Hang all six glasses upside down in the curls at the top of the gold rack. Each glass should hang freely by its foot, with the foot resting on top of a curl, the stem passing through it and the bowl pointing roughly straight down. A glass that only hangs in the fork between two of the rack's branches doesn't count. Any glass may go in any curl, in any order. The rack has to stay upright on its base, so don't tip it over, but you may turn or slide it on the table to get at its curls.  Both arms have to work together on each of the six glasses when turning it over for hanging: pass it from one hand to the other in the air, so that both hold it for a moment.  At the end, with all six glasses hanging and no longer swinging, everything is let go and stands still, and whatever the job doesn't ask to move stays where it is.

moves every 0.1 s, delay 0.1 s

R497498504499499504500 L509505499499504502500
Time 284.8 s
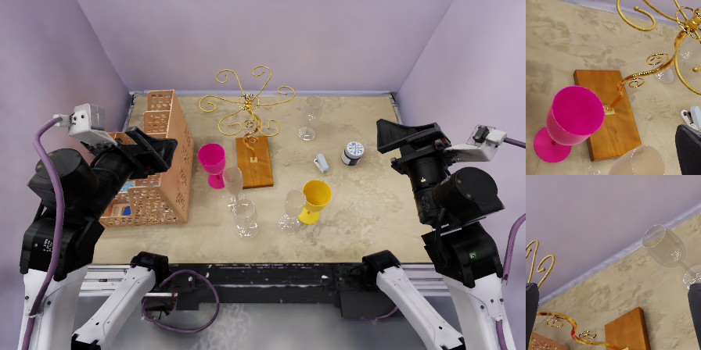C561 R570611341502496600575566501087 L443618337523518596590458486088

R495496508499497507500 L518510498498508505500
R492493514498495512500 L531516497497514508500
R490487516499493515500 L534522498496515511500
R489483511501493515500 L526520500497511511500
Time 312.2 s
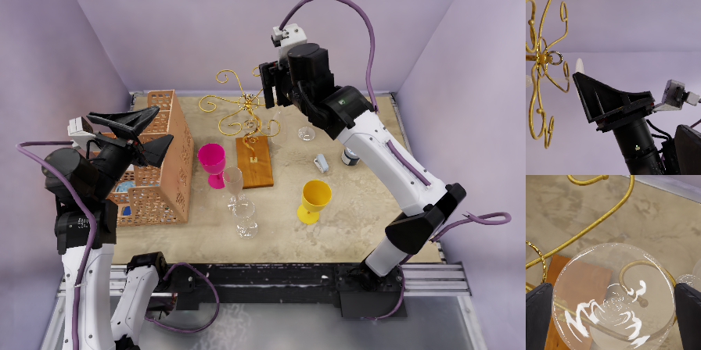C561 R511622384467537587593495537070 L446613346534499594500400499087

R516489496501499506490
R515488498501498504490
R515489500501498503490
R511489507502498503490
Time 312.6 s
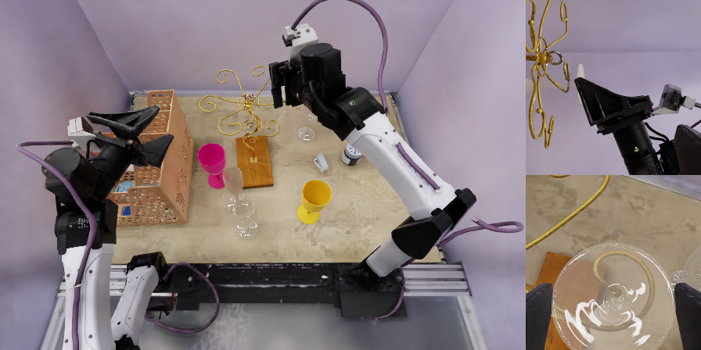C561 R516622385467537587593497536070 L446613346534499594500400499087

R507490511502498502490
R504487513502498502490
R501485514502498502490
R497488515502498502490
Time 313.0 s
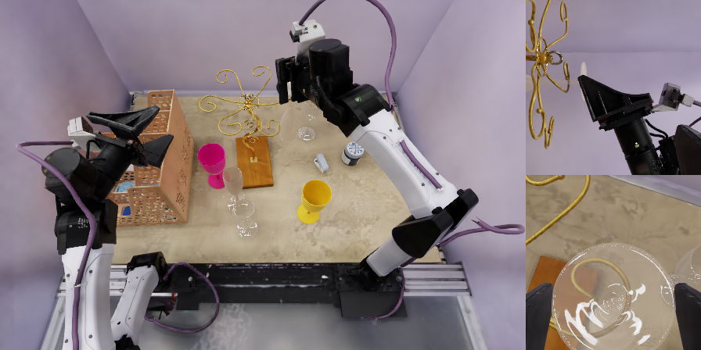C561 R518620388467535588593497536070 L446613346534499594500400499087

R495495513
R490500509
R484498507
R483499505500500503490
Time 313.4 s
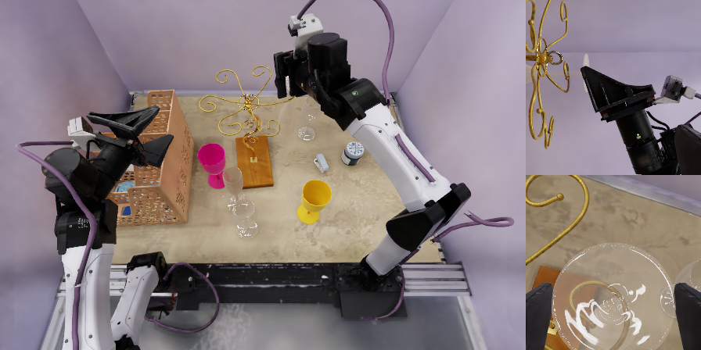C561 R517620391466535588593497537070 L446613346534499594500400499087

R485501504500501503490
R489505500499502503490
R493507500499502503490
R496509500498502503490
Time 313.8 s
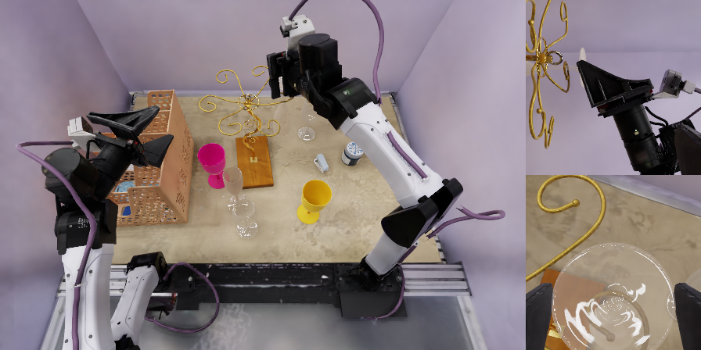C561 R513621392466535587593497537070 L446613346534499594500400499087

R498512499498502502490
R500510498499502503490
R500506498501501503490
R501502497501501504490
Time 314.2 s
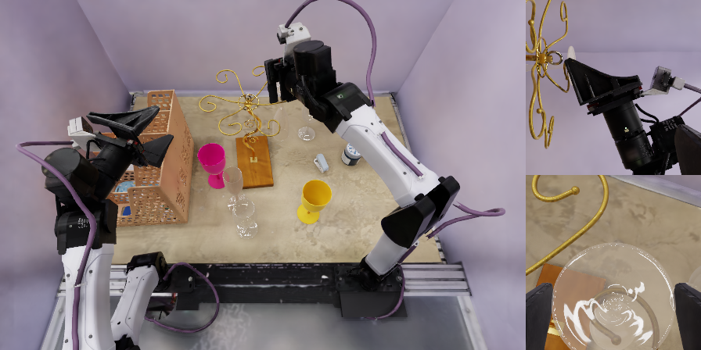C561 R513626392467537587593497537070 L446613346534499594500400499087

R502502496501501503490
R502502496
R501502496
R501503496
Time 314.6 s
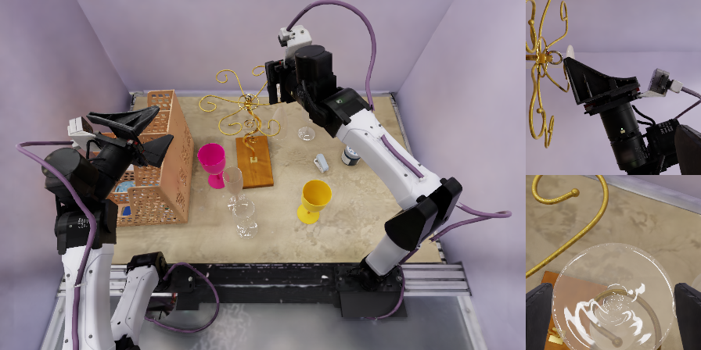C561 R513626392466533588593498536070 L446613346534499594500400499087

R502503496
R501503496
R501503496
R501503496497500501490
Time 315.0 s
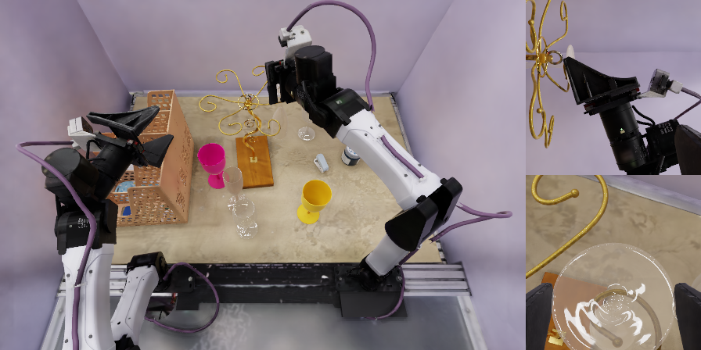C561 R513626392467533588593498536070 L446613346534499594500400499087

R501503496
R501503496
R501503496
R501503496
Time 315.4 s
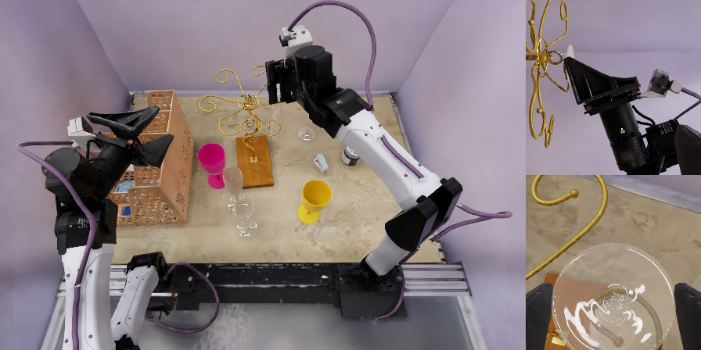C561 R513626392467533588594499535070 L446613346534499594500400499087

R501503497
R501503497
R501503498
R500503499
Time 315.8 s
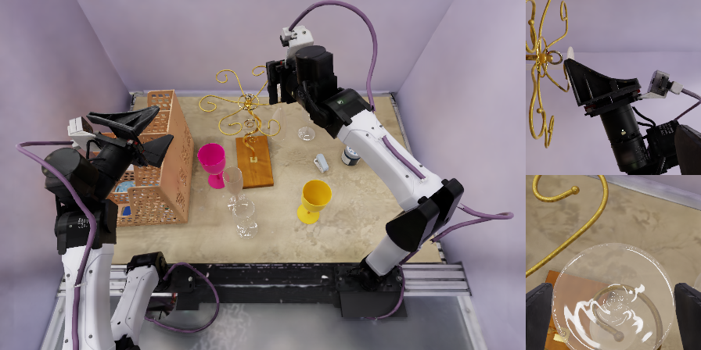C561 R513626391467534588593500536070 L446613346534499594500400499087

R500503500
R501503500
R501503500
R501503500
R501503501
R501502501
R501502500
R501502500
R501503500
R501502500
R500502500
R500502500499500499518
R500502500499500499518
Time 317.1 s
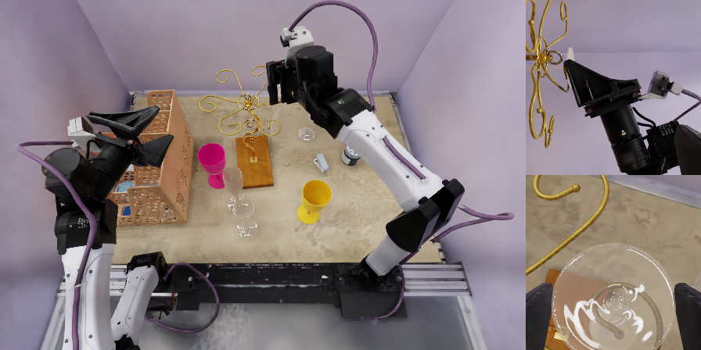C561 R513626391466534588593500536070 L446613346534499594500400499087

R500502500500500499516
R498493504503500502500
R496488507506500504500
R496487507506500504500
